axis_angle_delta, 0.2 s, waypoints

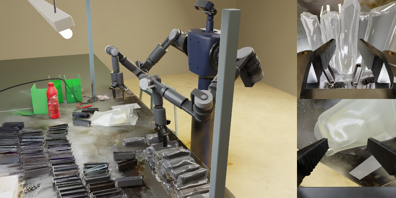R 441 -416 171, -7 2 -100, 64 -76 -6, 74. L 393 268 153, -7 14 -99, -5 99 14, 46. Camera 984 1681 956, -32 -88 -34, -94 34 0

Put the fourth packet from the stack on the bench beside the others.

right position: 0.0 0.0 0.0; rotation: 0.45 -0.78 -0.44 0.1
left position: 0.0 0.0 0.0; rotation: -0.43 -0.38 -0.82 0.1; gripper: 4.0
